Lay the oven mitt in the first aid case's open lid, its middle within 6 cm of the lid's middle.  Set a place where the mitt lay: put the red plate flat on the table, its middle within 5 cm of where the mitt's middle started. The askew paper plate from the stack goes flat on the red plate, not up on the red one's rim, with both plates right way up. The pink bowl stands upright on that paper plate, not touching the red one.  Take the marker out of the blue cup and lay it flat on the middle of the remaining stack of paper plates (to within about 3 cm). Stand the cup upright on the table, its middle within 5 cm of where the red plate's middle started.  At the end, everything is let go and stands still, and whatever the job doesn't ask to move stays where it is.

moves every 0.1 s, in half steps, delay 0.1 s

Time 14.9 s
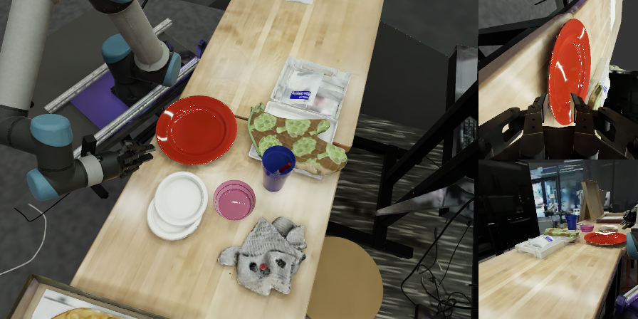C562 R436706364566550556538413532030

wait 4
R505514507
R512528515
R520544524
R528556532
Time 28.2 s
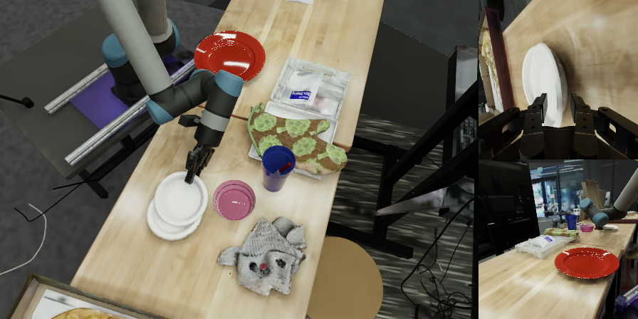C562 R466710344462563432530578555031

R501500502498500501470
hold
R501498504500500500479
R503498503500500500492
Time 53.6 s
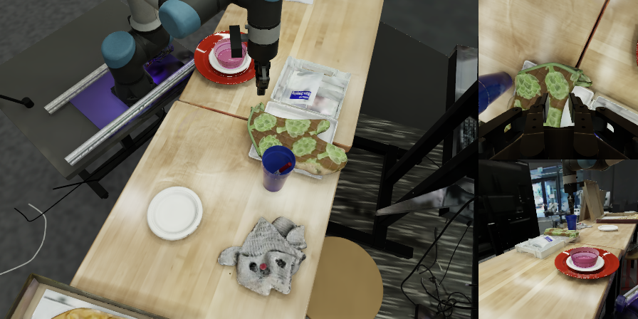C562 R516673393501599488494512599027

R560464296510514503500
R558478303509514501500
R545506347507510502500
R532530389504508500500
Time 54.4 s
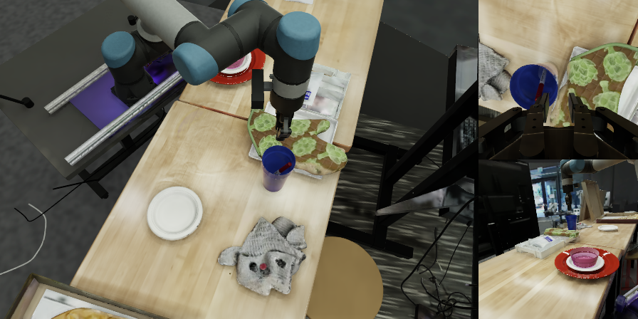C562 R526671359500600493503507600027

R504504494
R503502497
hold
hold
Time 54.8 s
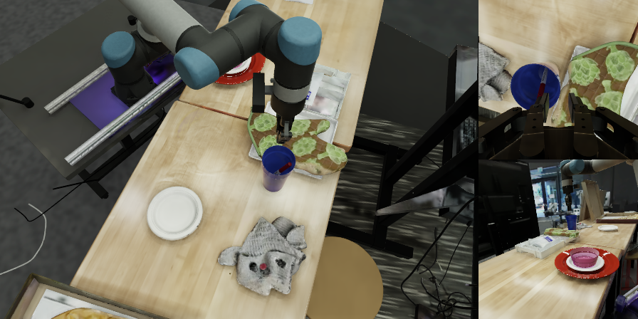C562 R526672358500600494503506600027

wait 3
R498522501
R497544499
R497576497
R496598495
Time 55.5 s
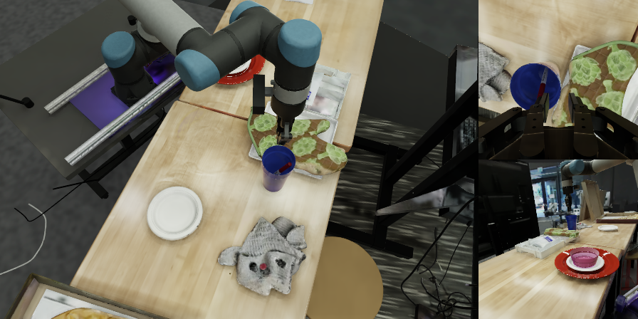C562 R527674357500600494504506600027

R496600495
R498594494
R497570497
R497548499
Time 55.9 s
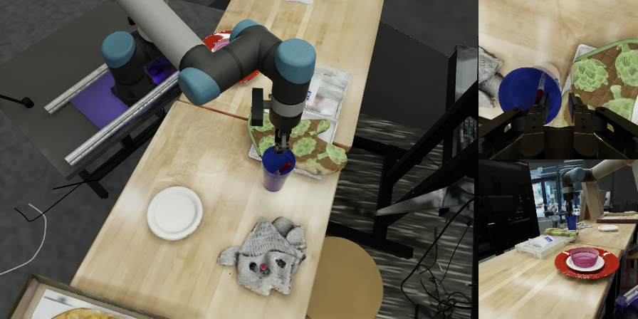C562 R526685357500600493504507600027

R497528499
R498518501
R498512501500498500474
R498508501500498500474
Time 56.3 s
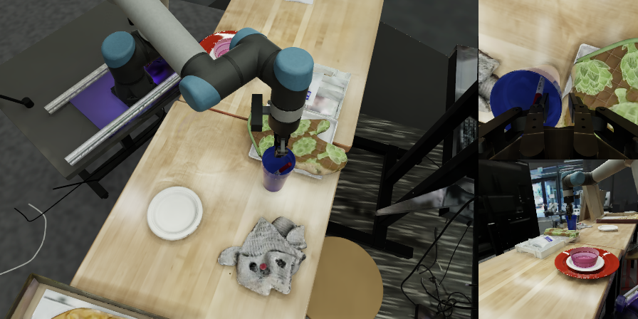C562 R526689357500600493504507600027

R498504501500498500474
hold
R500498500500500500482
R500498500500500500494
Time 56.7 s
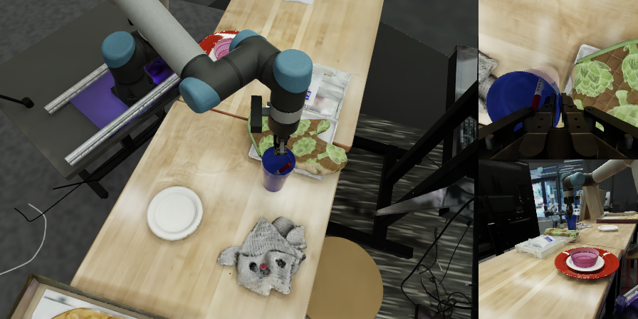C562 R526690357500600493503507600007

R500496500500502500494
R500496500500502500494
R493488483
R485480467
R462458448
R440442435
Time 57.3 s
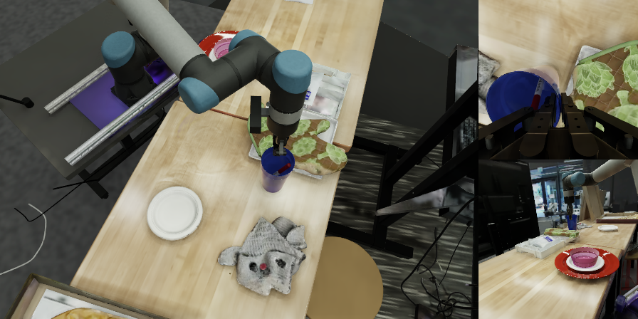C562 R525689355500600494503506600007

R395448457
R359456484
R335468528
R323478563
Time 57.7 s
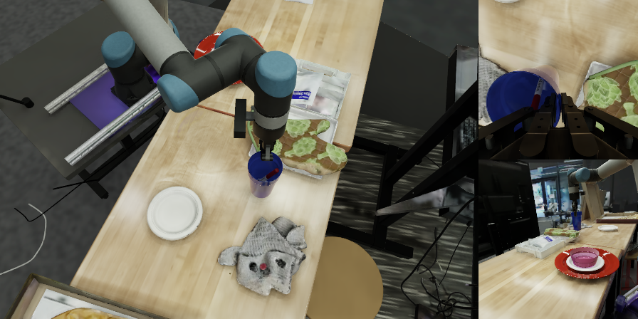C562 R514684350499600494504506600007

R325484596
R329488618
R341490637
R351492651
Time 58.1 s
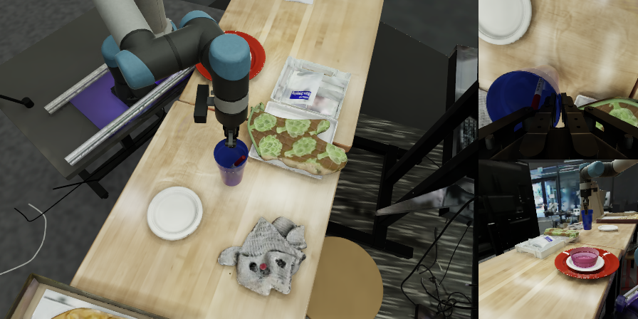C562 R493681359499600494504506600007

R367494666
R382494675
R405502681
R427510681
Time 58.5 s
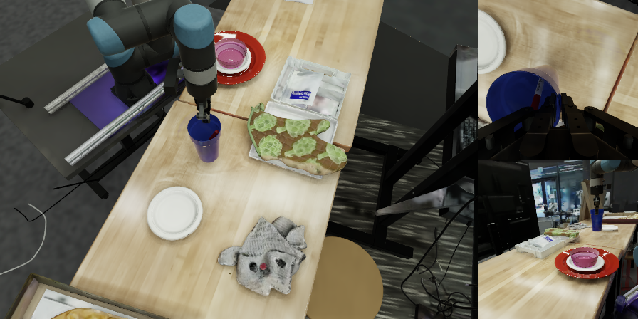C562 R476680379500600494504506600007

R451526644
R469540607
R481536566
R490526536
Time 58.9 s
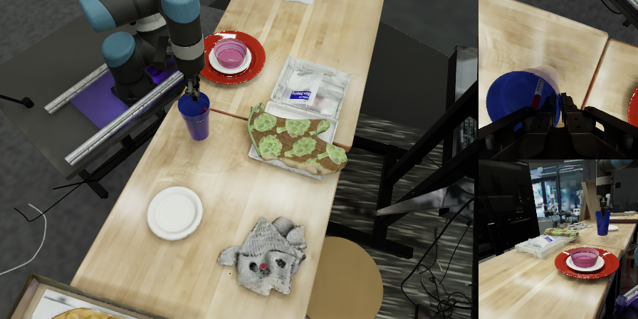C562 R469682397500600494504506600007

R495516519
R499508509
R500504504
hold
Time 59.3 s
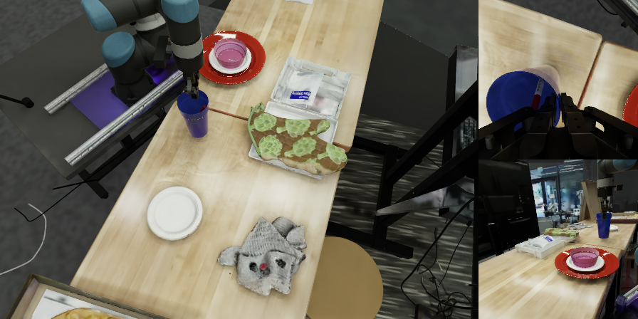C562 R468685400500600494504506600007

hold
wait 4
R500508500
R500518500
R503528501499500503494
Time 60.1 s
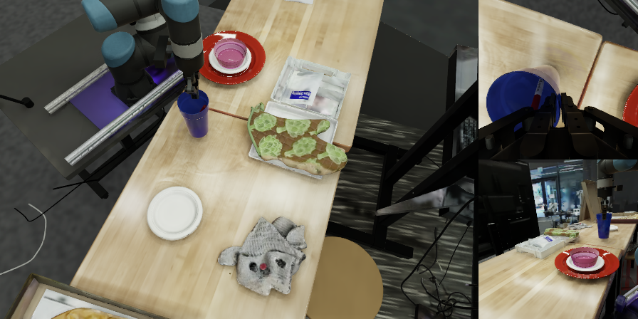C562 R468685400500600493503507600007

R503534501
R503528501
R500520500
R500512500
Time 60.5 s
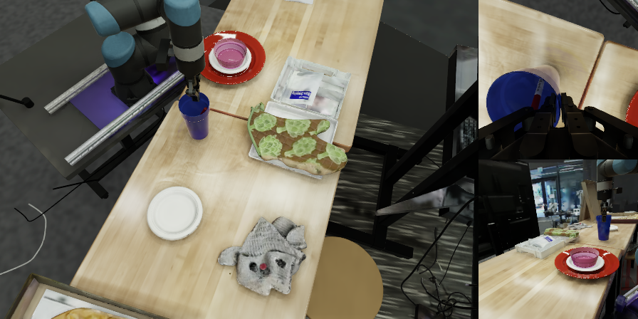C562 R469689400499600493503507600007

R500506500
R500504500500500500515
R500504500500500500515
R500504500500500500515
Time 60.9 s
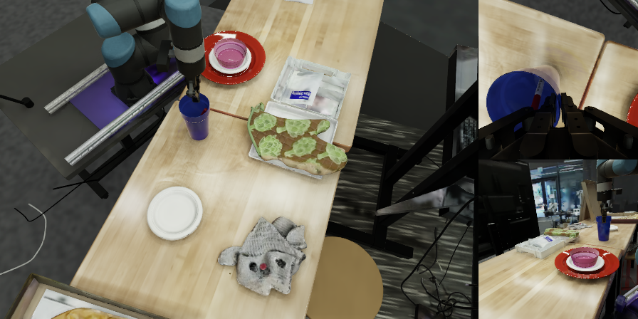C562 R469690400499600493503508600007

R500502500500500500515
R500502500500500500511
hold
hold
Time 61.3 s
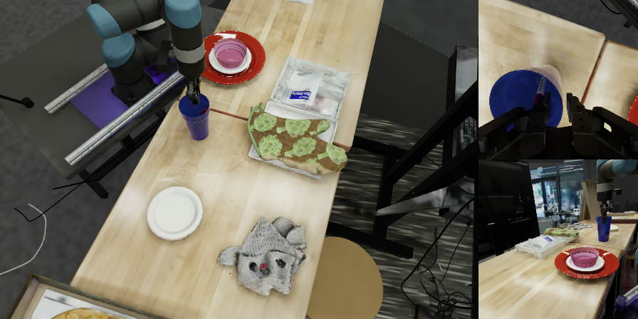C562 R469690400499600492503508600021

hold
R501478502
R501458502
R500430494503498490500
R500410485503498481500
R498426462506498461500
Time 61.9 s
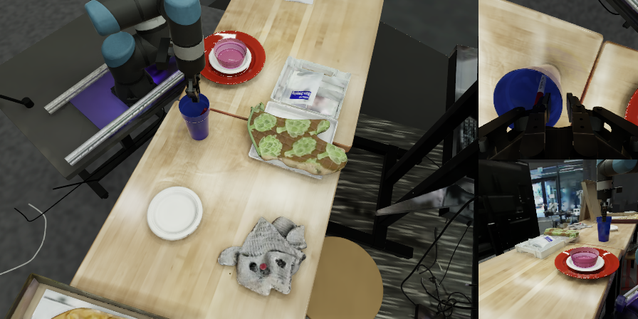C562 R469686400500600493503507600021

R497448443510498444500
R495472438510498443500
R496486439508498443500
R495492455505500459500
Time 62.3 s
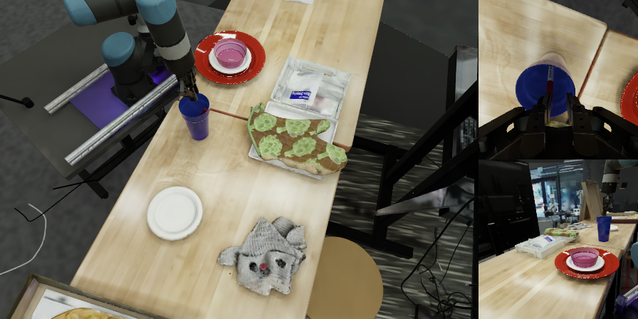C562 R468680395518598497503502600021

R497496471502500473500
R498496484500500485500
R499498492500500494500
R499498496
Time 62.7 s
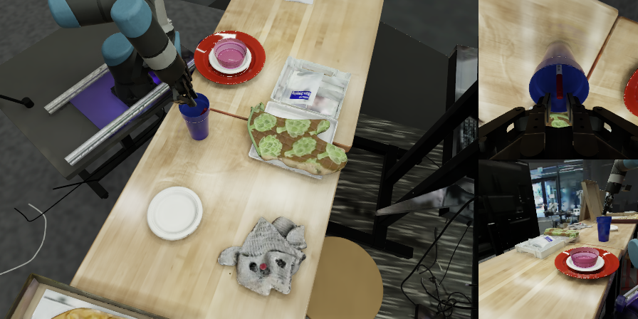C562 R468679391531595499503500600021

hold
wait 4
R507518502500498500500
R512536504500494500500
R519556505500494500500
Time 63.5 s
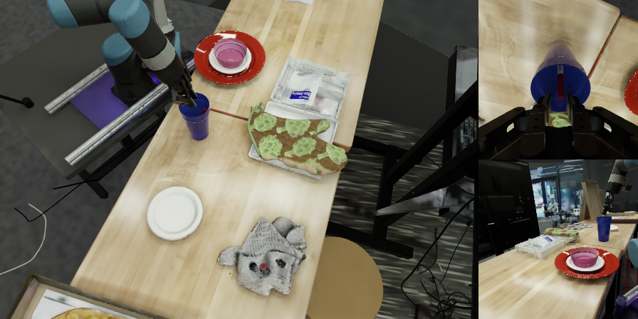C562 R468680390532595499503500600021

R524568506500494500500
R524570506
R523568504
R520558503502498499493
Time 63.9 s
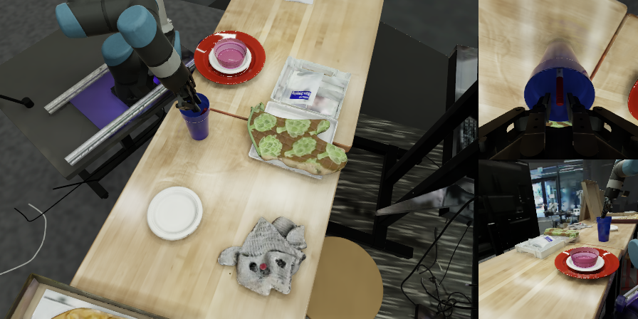C562 R470687391532595499501500600021

R516548502502498499493
R511534502502498499493
R507522502
R505514502
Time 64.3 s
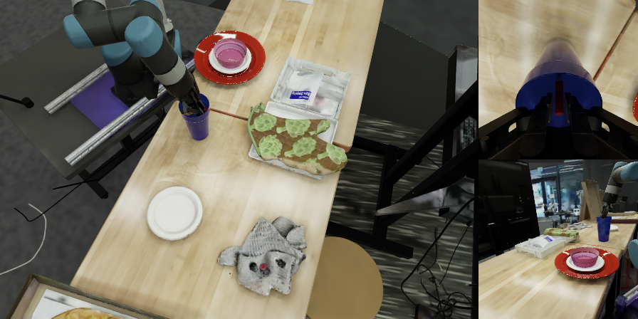C562 R472693391533594500500500600016

R503508501
R503506501500500500486
R503504501500500500486
R503502501500500500486
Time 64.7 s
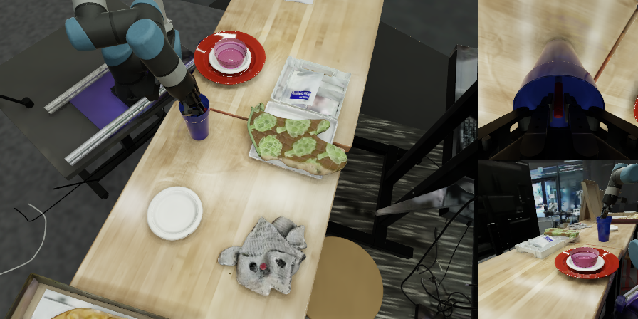C562 R473694391533594500500500600015

hold
R500500500500500500488
R500500500500500500488
R500500500500500500488
R500476500
R498452501
R500402500
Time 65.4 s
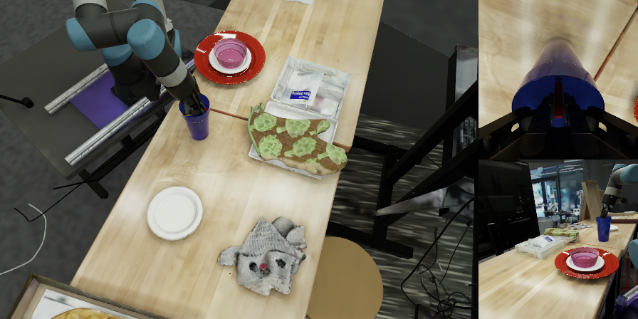C562 R473694391533594500500500600012

R499358498
R499318498
R499292498
R498286490498500505490
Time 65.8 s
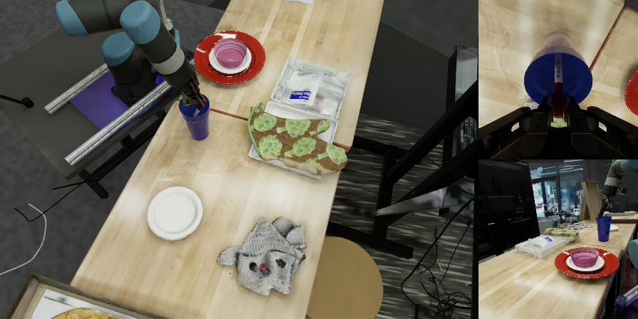C562 R473679391533594501500499600012

R496288480498498511490
R492372436493492533490
R489456395491486553490
R486532360487482572490
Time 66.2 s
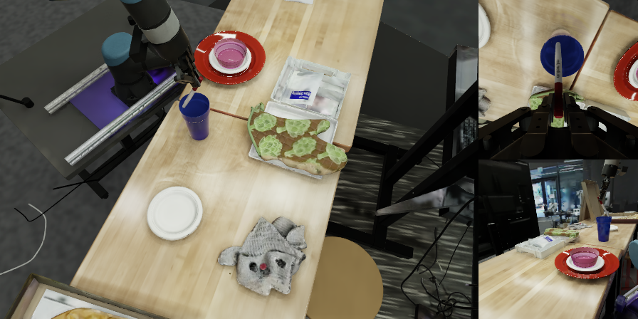C562 R473657388527596500498500600012

R485580334485480581490
R486606321485478588490
R485618315484476590490
R487622312484476590490
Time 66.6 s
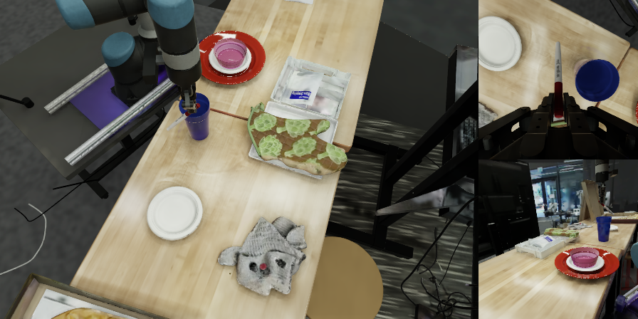C562 R470665370496600497490503599012

R488624311482476591490
R488624311482476591490
R488624311482476591490
R490634332485478581490
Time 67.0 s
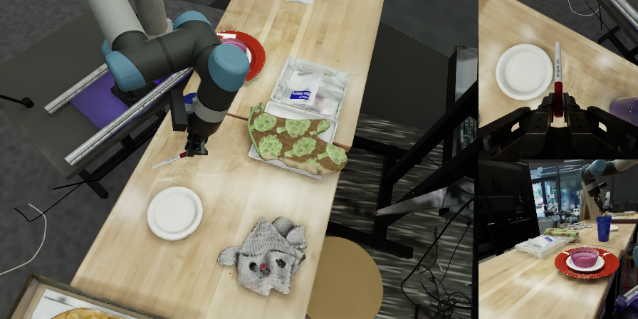C562 R468680347459591488479503598012

R493644355488482569490
R496632396491486549490
R499616432495492530490
R500580461496496517490
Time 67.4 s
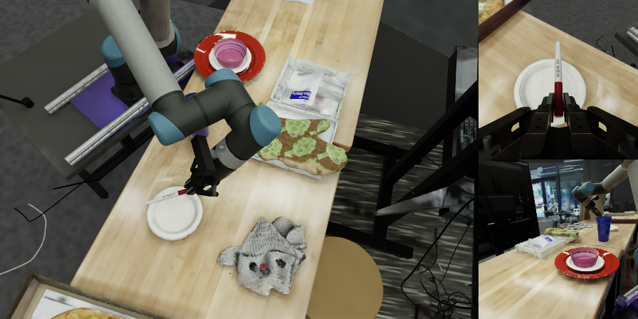C562 R467697330436574480470500595012

R501550480497498508490
R500528489
R500512494
R499506496
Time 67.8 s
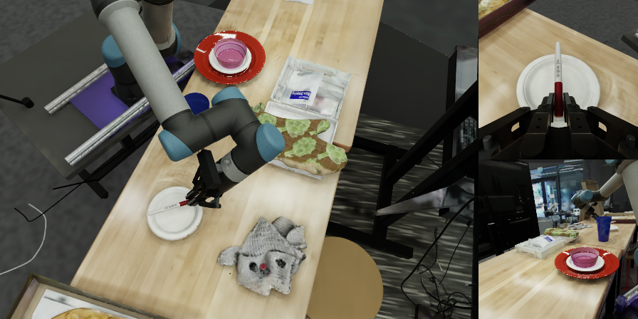C562 R467705326432570478469500595012

hold
hold
hold
hold
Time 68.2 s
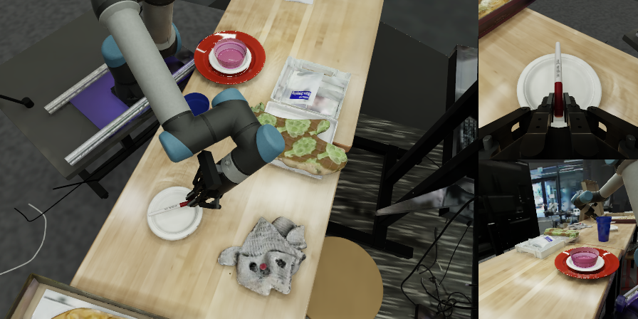C562 R467706326432570478469500595012

hold
R500510500
R498520501
R498530501
R497536499
R497538499
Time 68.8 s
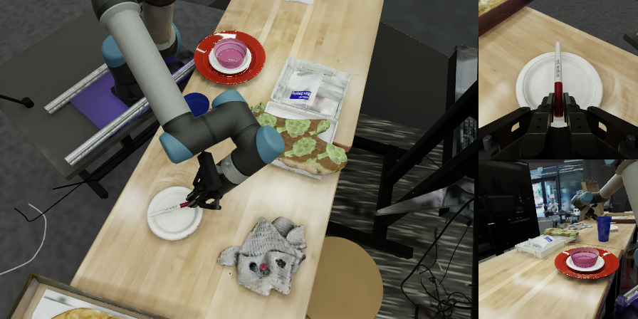C562 R467707326432570478469500595012

R497540499
R497530499
R497520499
R497512499
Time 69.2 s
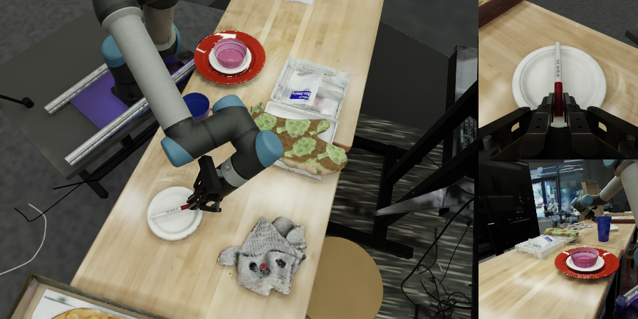C562 R467712326432570478469500595012

R497506499
R500502500500500500516
R500500500500500500516
R500500500500500500516
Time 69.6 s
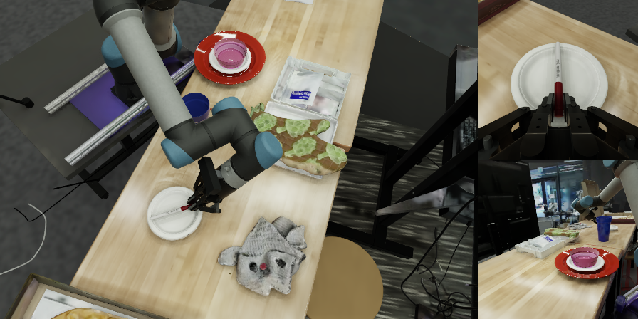C562 R467713326432570478469500595012

R500498500500500500516
R500498500500500500514
hold
hold
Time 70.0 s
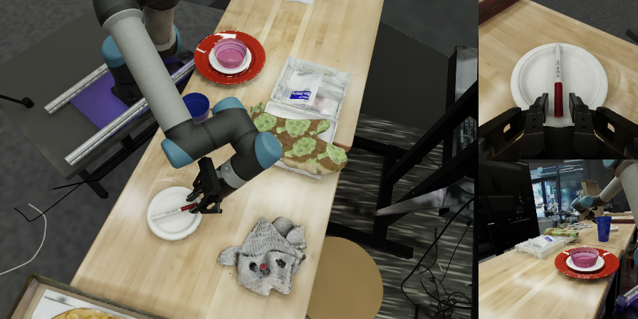C562 R467713326432570478469500595028

R508480503
R515462505
R527420509
R539382511
R539354513
R537336511
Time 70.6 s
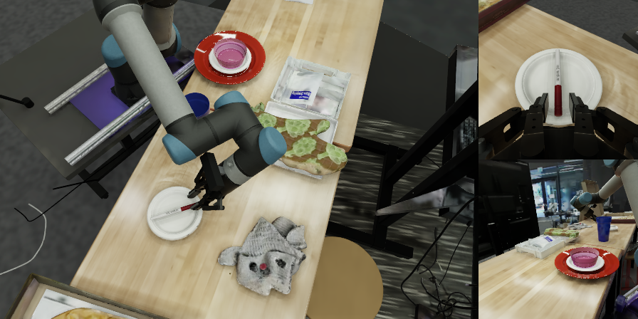C562 R469706327432570478469499595028

R530352510
R523374508
R516412507
R510444505
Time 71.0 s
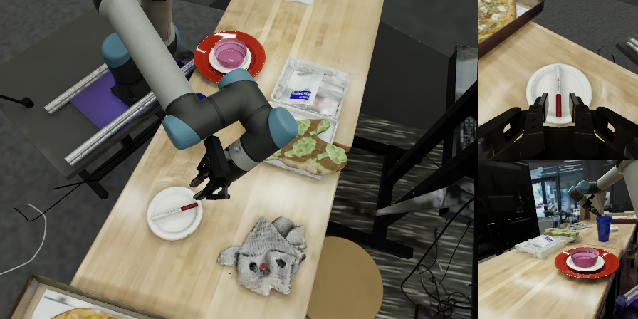C562 R473689328432570478469499595028

R508466503
R505480502
R505486502
R504490500
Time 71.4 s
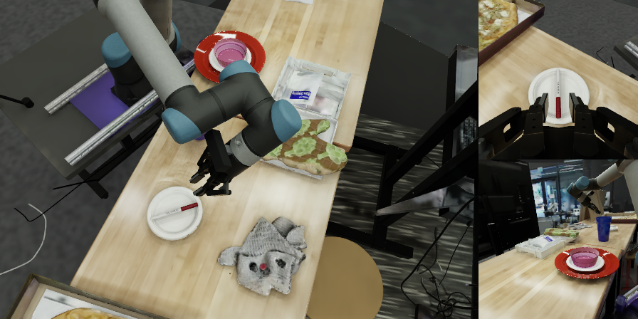C562 R473685328432570478469499595028

R504492500
R503494501
hold
hold
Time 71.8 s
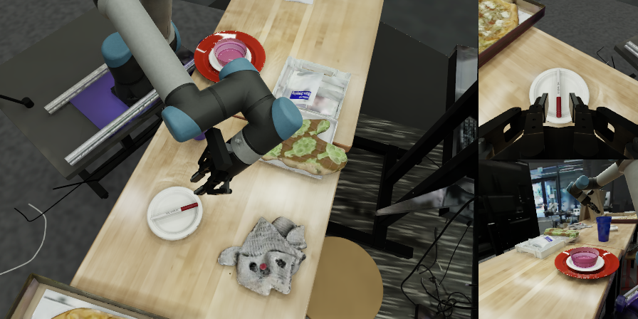C562 R474684328432570478469500595028

hold
hold
hold
hold
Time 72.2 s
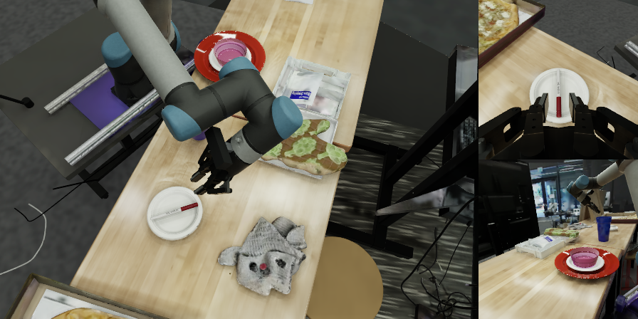C562 R474683328432570478469500595028

hold
hold
hold
hold
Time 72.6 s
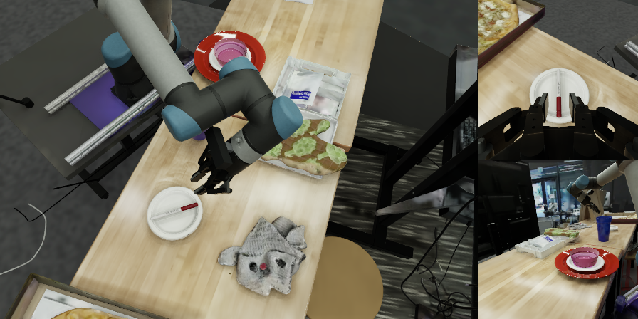C562 R474683328432570477469500595028

hold
hold
hold
hold
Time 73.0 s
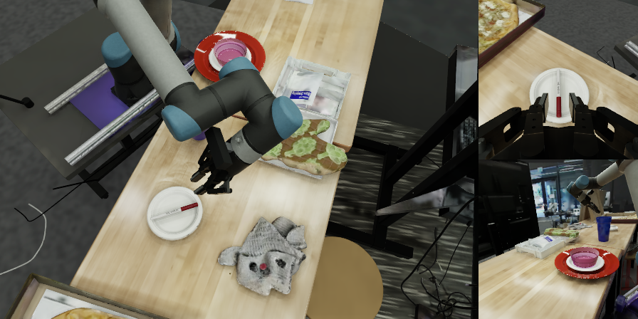C562 R474683328432570478469500595028

done
